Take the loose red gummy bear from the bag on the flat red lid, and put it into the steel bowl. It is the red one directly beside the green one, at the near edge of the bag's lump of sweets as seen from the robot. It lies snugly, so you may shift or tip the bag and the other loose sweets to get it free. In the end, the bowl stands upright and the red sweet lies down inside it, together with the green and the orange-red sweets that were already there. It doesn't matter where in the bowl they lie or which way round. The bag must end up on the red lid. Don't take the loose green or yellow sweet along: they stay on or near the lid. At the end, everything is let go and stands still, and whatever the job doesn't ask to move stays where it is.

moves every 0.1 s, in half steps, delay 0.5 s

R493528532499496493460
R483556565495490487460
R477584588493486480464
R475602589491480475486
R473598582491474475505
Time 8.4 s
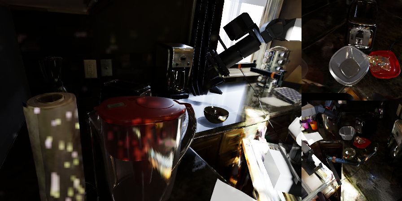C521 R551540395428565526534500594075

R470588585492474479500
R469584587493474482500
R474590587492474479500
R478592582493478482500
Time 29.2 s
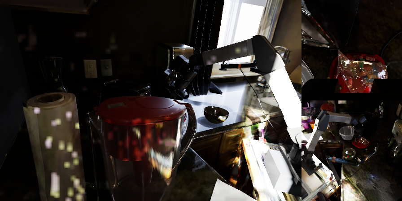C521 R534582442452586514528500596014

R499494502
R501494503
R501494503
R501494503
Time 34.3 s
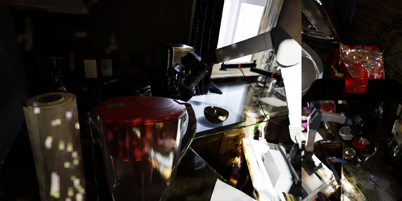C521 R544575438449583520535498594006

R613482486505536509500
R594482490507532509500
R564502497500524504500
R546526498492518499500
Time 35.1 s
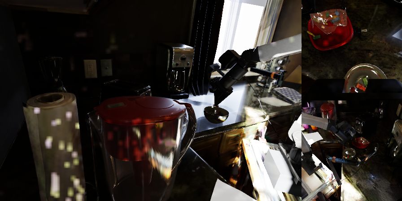C521 R583572431458584535564500577006

R501490507502506505500
R501490507502506505500
R499492506503504503500
R498492504
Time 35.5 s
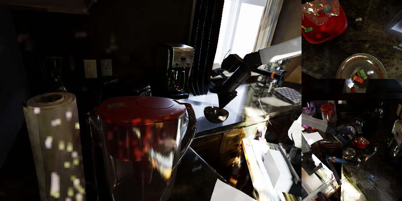C521 R588576430462586534567501574006

R499492502
R500494500
R500494500
R500494500
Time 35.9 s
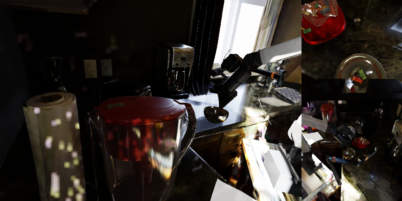C521 R588576431462586535569501573006

R500494500
R500496500
hold
hold
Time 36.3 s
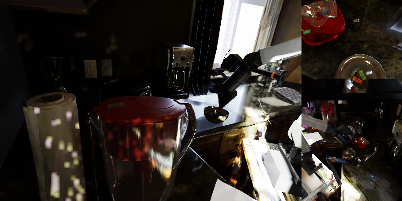C521 R588576431462586535569502572006

hold
R493526510
R489552521
R488576523494500498500
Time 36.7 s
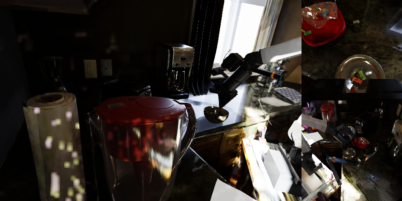C521 R588575431461585536569501572006

R492596518488500493500
R494588513486500492500
R495574511490500493500
R497554507493500495500
R500544504493500495500
R503532499493500495500
